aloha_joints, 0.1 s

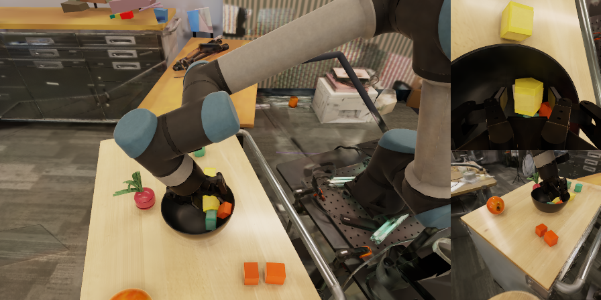R joints -193 -67 92 -92 -101 94, 527 -33 41, -41 -11 -91, -89 27 37, 55. Camera 604 360 547, -22 -73 -65, -96 29 0
[-3.367, -1.171, 1.605, -1.614, -1.766, 1.641, 0.65]

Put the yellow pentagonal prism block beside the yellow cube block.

[-3.367, -1.172, 1.605, -1.614, -1.766, 1.641, 0.18]
